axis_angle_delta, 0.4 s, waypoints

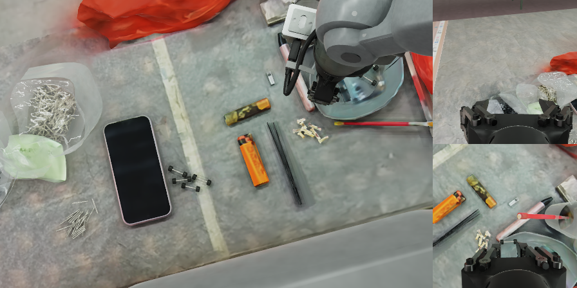R 346 -244 49, -1 2 -100, 86 -51 -1, 28. L 291 331 220, 77 -21 -60, -25 -97 2, 89. Camera 110 -20 1092, 19 -5 -98, -26 -97 0

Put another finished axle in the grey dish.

right position: 2.4 -4.2 -0.2; rotation: -0.08 -0.03 1.00 9.7; gripper: 0.0
